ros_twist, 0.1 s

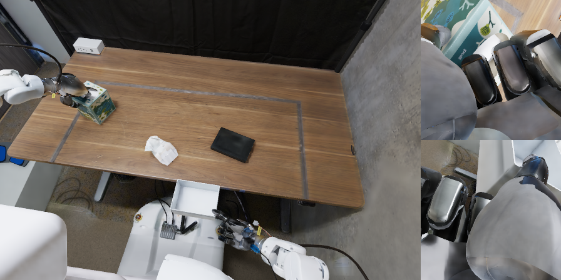R 204 -201 45, 27 96 -1, 0 1 100, 71, tips -28 -129 243, -28 -216 242, -3 -143 149, 20 -139 146, 38 -146 136. L 559 422 120, 9 30 -95, 95 -31 -1, 13, tips -17 149 236, -19 170 236, -4 148 150, 15 150 144, 34 154 132. Camera 31 -214 876, 50 8 -87, 16 -99 0

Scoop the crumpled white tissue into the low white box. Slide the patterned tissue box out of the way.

right_twist: {linear: {x: -0.004, y: 0.105, z: -0.081}, angular: {x: 0.00, y: 0.00, z: 0.00}}
right_gripper: {position: 0.026}
right_thumb: {thumb_x: 0.000, thumb_y: 0.000, thumb_z: 0.000}
right_index: {index_x: 0.000, index_y: 0.000, index_z: 0.000}
right_middle: {middle_x: 0.000, middle_y: 0.000, middle_z: 0.000}
right_ring: {ring_x: 0.000, ring_y: 0.000, ring_z: 0.000}
right_little: {little_x: 0.000, little_y: 0.000, little_z: 0.000}
left_twist: {linear: {x: 0.018, y: -0.157, z: 0.003}, angular: {x: -0.01, y: -0.05, z: -0.57}}
left_gripper: {position: 0.000}
left_thumb: {thumb_x: 0.000, thumb_y: 0.000, thumb_z: 0.000}
left_index: {index_x: 0.000, index_y: 0.000, index_z: 0.000}
left_middle: {middle_x: 0.000, middle_y: 0.000, middle_z: 0.000}
left_ring: {ring_x: 0.000, ring_y: 0.000, ring_z: 0.000}
left_little: {little_x: 0.000, little_y: 0.000, little_z: 0.000}
